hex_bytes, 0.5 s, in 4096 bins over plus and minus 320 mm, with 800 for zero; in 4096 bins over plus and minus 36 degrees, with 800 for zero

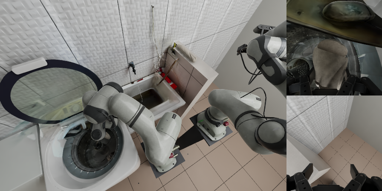R 663 559 634, 17 87 46, 95 -1 -32, 88. L -376 1166 282, -19 94 27, 65 -9 76, 70. Camera 1059, 0 86 51, 100 0 0

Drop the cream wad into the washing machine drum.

80080080080080080000081C809820800800800A34
